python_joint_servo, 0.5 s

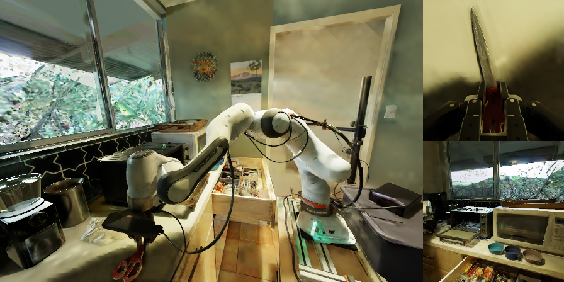R joints 27 40 13 -82 -15 129 121, 606 452 18, 12 4 -99, -96 -23 -13, 22. Camera 197 765 486, 37 -90 -22, -93 -37 -4
arm.servo_j([0.475, 0.696, 0.231, -1.439, -0.266, 2.249, 2.118])
arm.gripper.move(0.022)

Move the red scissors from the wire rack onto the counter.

arm.servo_j([0.491, 0.702, 0.219, -1.439, -0.284, 2.265, 2.141])
arm.gripper.move(0.000)
